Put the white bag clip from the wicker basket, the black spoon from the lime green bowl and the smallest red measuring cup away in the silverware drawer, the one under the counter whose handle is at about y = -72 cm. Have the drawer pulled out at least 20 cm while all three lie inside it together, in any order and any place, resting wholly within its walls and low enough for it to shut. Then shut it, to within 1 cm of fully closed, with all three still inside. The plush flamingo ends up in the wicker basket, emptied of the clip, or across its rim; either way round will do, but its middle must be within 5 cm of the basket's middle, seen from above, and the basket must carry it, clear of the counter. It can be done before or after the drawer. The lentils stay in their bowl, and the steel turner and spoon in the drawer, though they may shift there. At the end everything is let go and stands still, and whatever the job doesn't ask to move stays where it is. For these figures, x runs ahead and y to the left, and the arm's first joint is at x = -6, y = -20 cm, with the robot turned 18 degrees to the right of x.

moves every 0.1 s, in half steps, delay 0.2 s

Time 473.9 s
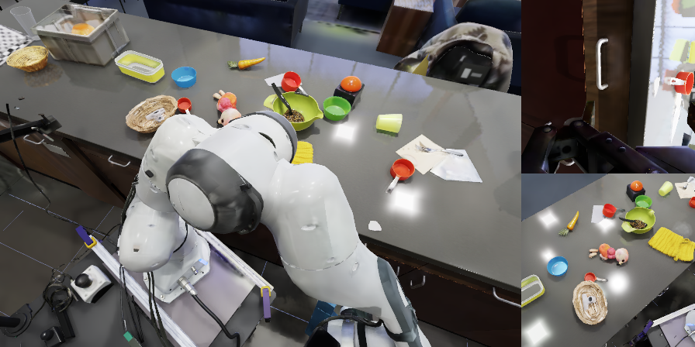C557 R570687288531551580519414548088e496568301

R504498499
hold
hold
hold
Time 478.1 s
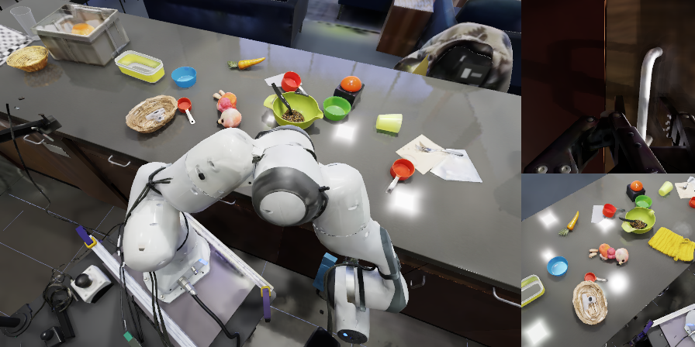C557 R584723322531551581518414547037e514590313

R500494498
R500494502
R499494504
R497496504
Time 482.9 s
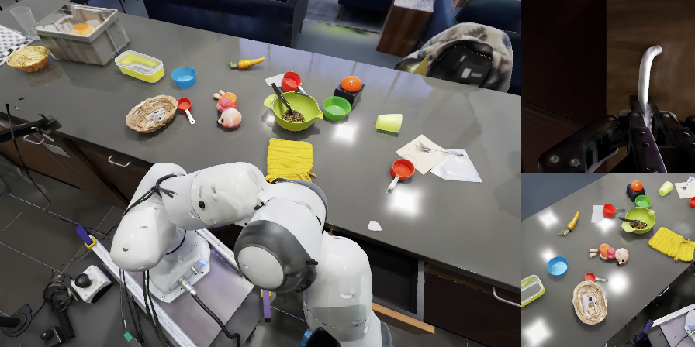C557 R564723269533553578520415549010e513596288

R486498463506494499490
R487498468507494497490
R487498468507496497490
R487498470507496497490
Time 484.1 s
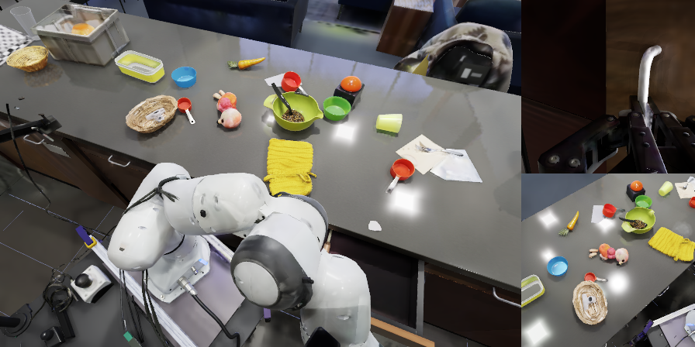C557 R561723261532551580520414547010e513599282

R497498493
hold
hold
R501500504
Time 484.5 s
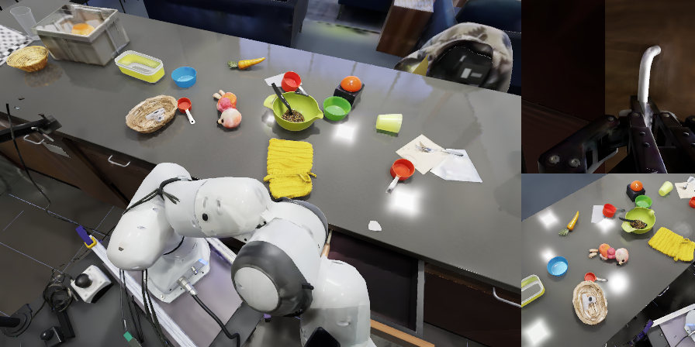C557 R561723259531550581519413546010e513601281

R501500504
R501498504
R501500504500500500524
R501500504500500500524
R501500504500500500524
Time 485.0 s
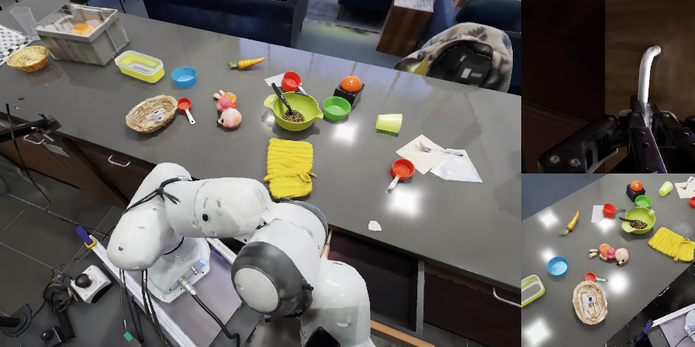C557 R561723259531550581519413547010e513601281

R502504500498500500515
R502506500498500500506
R502506500
R502506500
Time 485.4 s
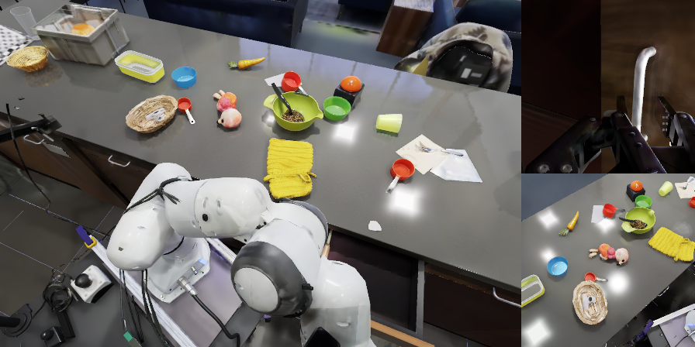C557 R560722260531549581518413546034e513601281

R502506500
R502506498
R500506498
R500506498
R500506498
R492472474493502503500
R482438450489502504500
R486394461478502509526
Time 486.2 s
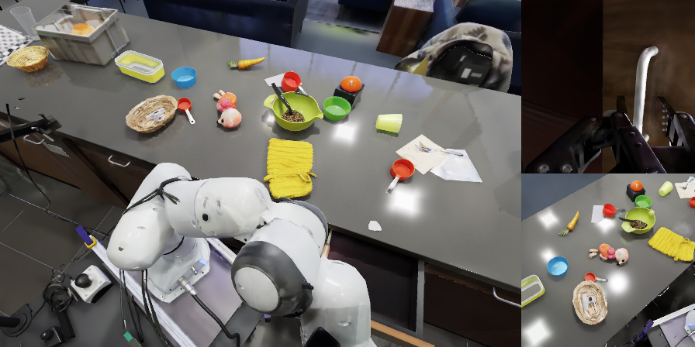C557 R560722259531550581518414547034e512599282

R495358483470502511526
R507340521463504516524
R514336555461504518514
R514340575461506518505
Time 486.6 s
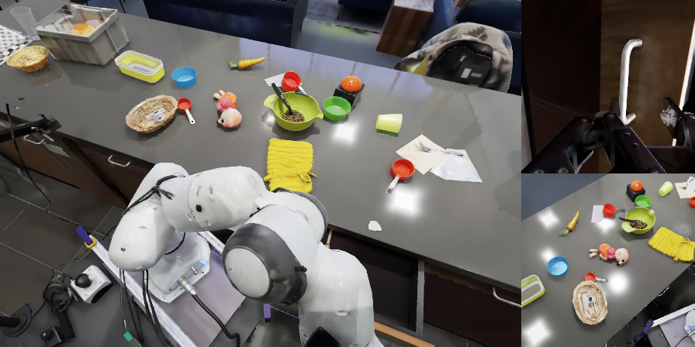C557 R559708251527563573521422559055e508589288

R509348582463508516500
R505352580465508515500
R502354575466508513500
R503356571468508513500
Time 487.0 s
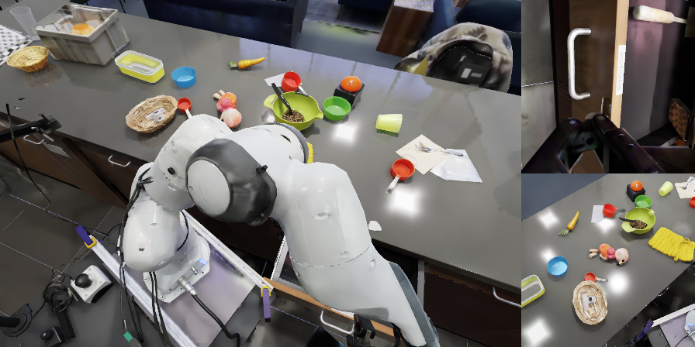C557 R564686260519581556526441576060e495568306

R505356572468510511500
R499398559483510507500
R495440546496508501500
R486480526506508499500
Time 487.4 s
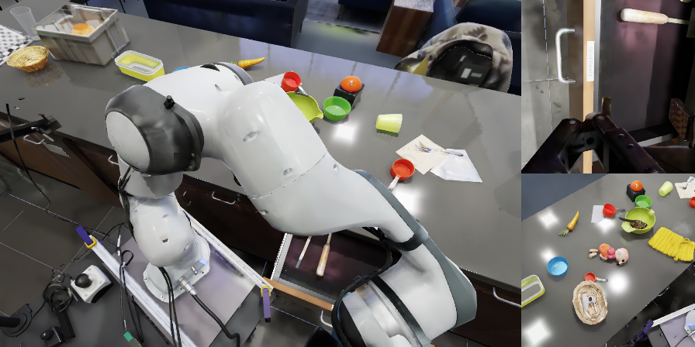C557 R567665268513593535530462588060e477555313

R483498507508508501500
R488502502506506501500
R493500503504506501500
R497498504
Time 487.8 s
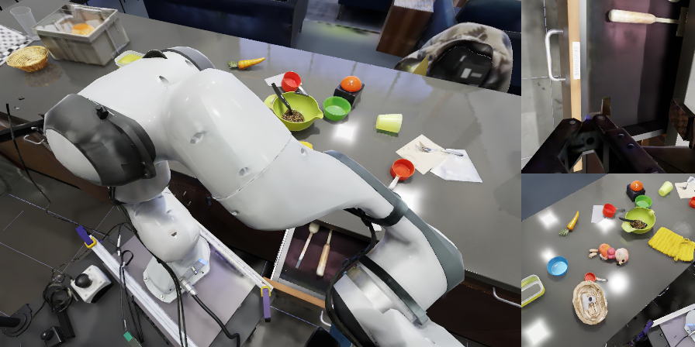C557 R566663270514592537531460586060e468551309

R499496504
R500496502
hold
hold
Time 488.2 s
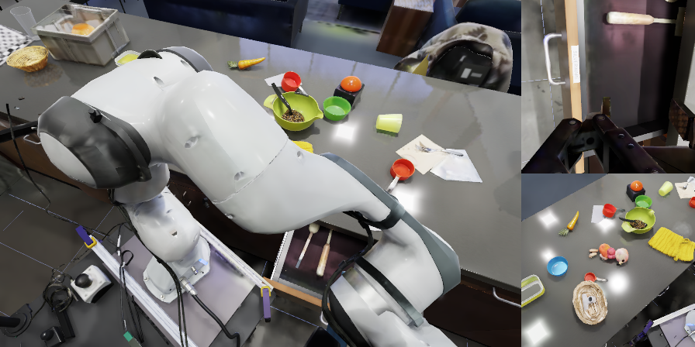C557 R565663271515591538533459585060e467551308

hold
hold
hold
hold
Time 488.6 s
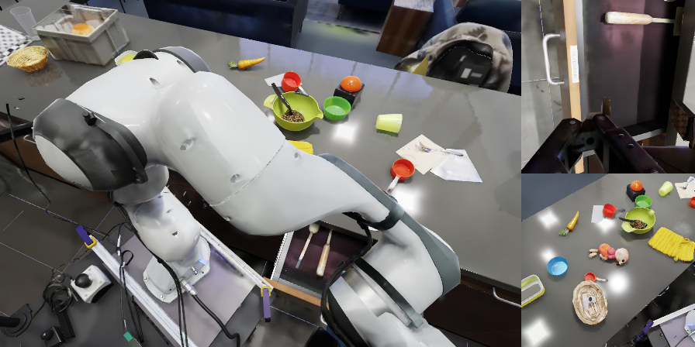C557 R565663271515591538533459585060e466551308

R506502513498496502500e507502509
R518504553495484503500e509502518
R536506617493466503500e513504530
R550508694487444504500e517506547
R554508770483424505500e518508566
R540506709483442503500e516508555
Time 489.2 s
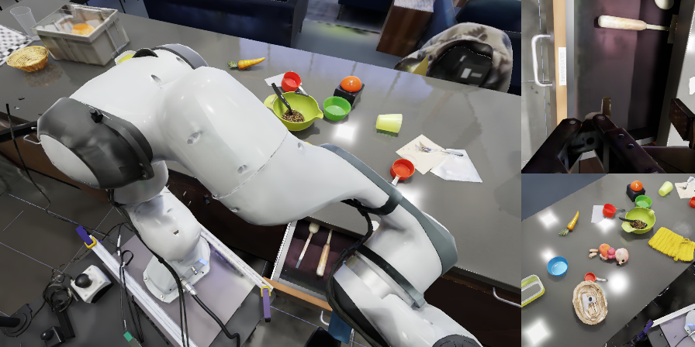C557 R568663284509592538522461589060e466551311

R523508749482432501500e514510567
R489512796480416501500e506510578
R483510730484432499500e504510563
R447514795480416497500e496512578
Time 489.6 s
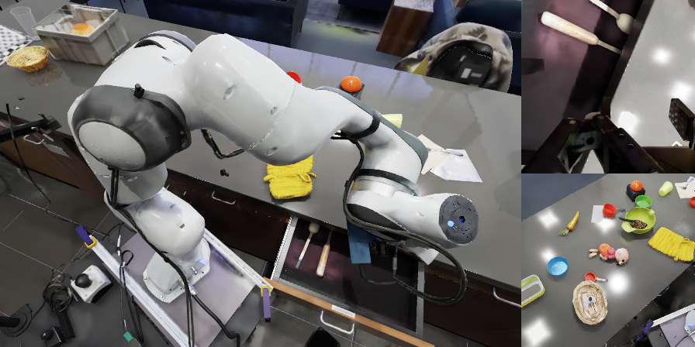C557 R572664325495595532488468594060e467551318

R393516839479400495500e484514591
R408514761483420495500e486512573
R348516806483406493500e472514585
R393518689487436494500e484512562
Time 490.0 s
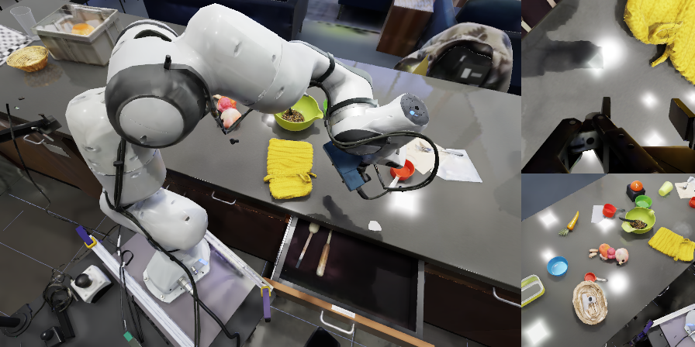C557 R559664375486597519446476581060e464552327

R322518737487416492500e467514570
R374518658489440494500e477512555
R283518715489416490500e457516566
R341520647491440492500e471514554
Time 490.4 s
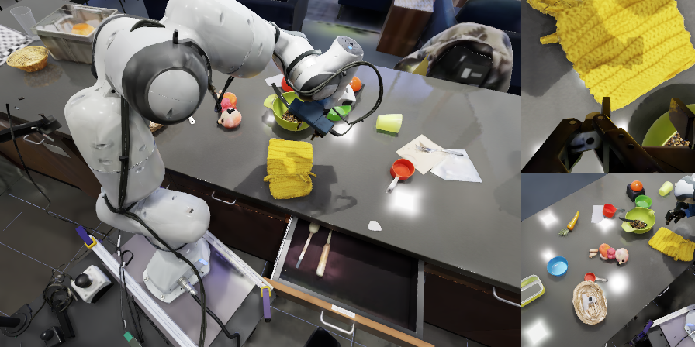C557 R535665411485599509418483555060e459553335

R250520685491418491500e450516561
R321522621491442492500e466516549
R232518642493422491500e447516552
R313520592493444493500e463516543
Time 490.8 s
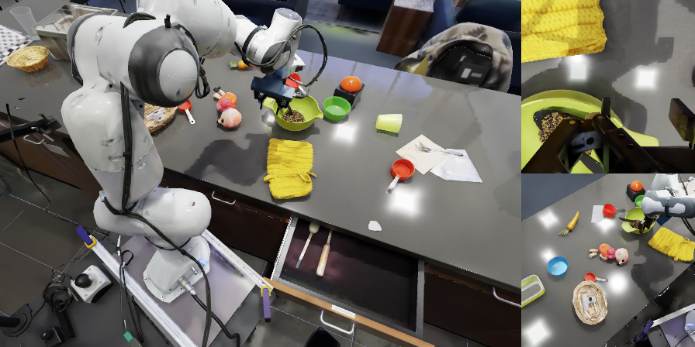C557 R501664438489599502403489521060e452553340

R229518599495426491500e444516544
R169516583498414489500e431518540
R240518558497432491500e444516536
R209518535499428492500e438516531
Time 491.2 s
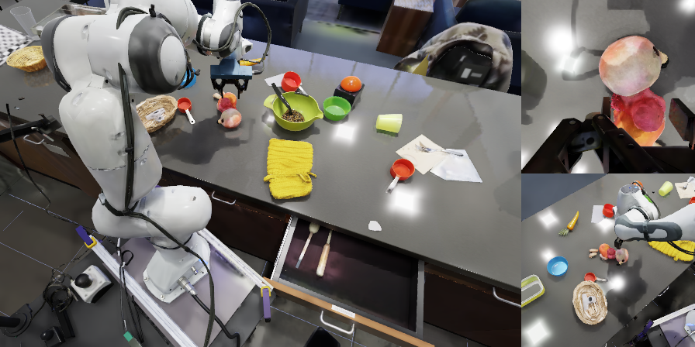C557 R461663453494600499401494485060e444554343

R222516506499430494500e441516527
R226514489501432494500e442516521
R259514478501440496500e448516520
R335518480498458498500e462514520
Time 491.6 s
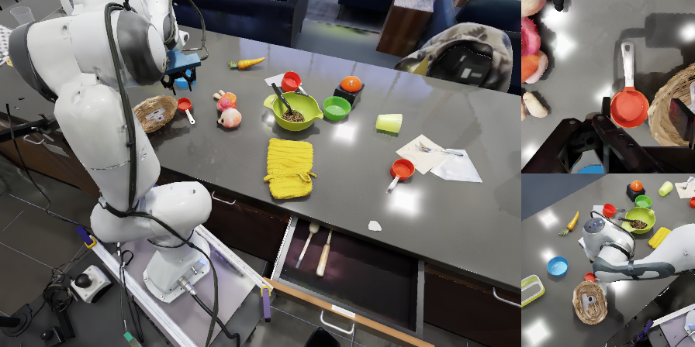C557 R413662456499600501414499449060e435554344

R422522492496478497500e478514523
R485526506494492499500
R511528510492498499500
R513528510492498499500
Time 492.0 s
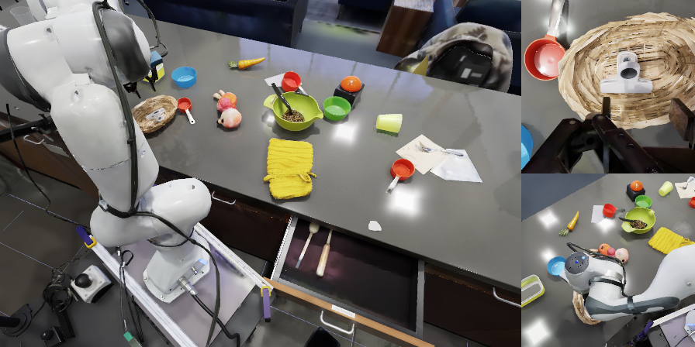C557 R391660452500600503424502435060e430555343

R509528508492498499500
R505526507492498501500
R505524505492498501500
R502516502494498501500
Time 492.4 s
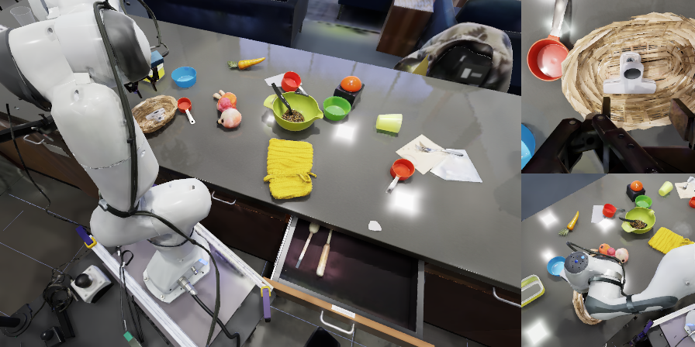C557 R392662453500600503424502436060e430555345

R498506498
R493498493
R493492493
R493492493
